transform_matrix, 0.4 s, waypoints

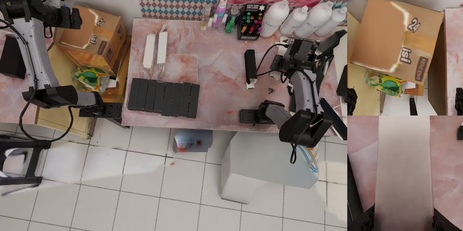R 243 -458 115, 49 -16 -86, -29 -96 1, 42. L 273 444 329, 50 2 -87, -1 -100 -2, 94. Camera -204 20 987, 19 1 -98, 5 -100 0
right matrix: 0.821 -0.290 0.492 0.243 -0.241 -0.957 -0.163 -0.458 0.518 0.015 -0.855 0.115; gripper: 0.042
left matrix: 0.868 -0.006 0.496 0.273 -0.017 -1.000 0.018 0.444 0.496 -0.024 -0.868 0.329; gripper: 0.094

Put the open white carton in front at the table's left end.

right matrix: 0.814 -0.280 0.510 0.247 -0.237 -0.960 -0.149 -0.457 0.531 0.000 -0.847 0.116; gripper: 0.040
left matrix: 0.868 -0.005 0.496 0.273 -0.016 -1.000 0.018 0.444 0.496 -0.024 -0.868 0.329
